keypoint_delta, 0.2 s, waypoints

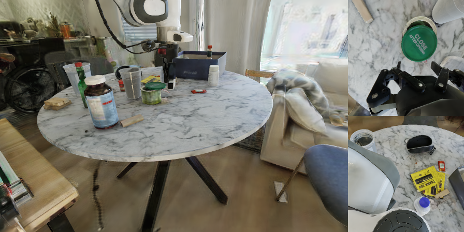R -33 222 686, -6 100 -2, -20 1 98, 88. Camera 284, -2 47 88, 100 4 0

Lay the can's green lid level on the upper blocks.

R495501500499500505503499497
